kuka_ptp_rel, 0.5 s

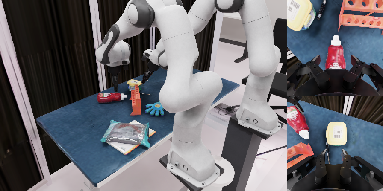R joints 18 26 7 -130 9 182 -58, 581 15 95, 39 23 -89, 47 -88 -2, 40. L joints -3 28 -1 -112 0 140 69, 616 214 87, 0 0 -100, -88 47 0, 85. Camera -463 809 735, 69 -52 -50, -60 -80 0

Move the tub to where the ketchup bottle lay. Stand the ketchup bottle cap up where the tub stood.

R: PTP_REL {A1 0.36, A2 0.52, A3 -0.34, A4 0.30, A5 0.08, A6 0.22, A7 0.16}
R: GRIP(39.9)
L: PTP_REL {A1 0.04, A2 -0.08, A3 -0.02, A4 -0.06, A5 0.01, A6 -0.02, A7 0.01}
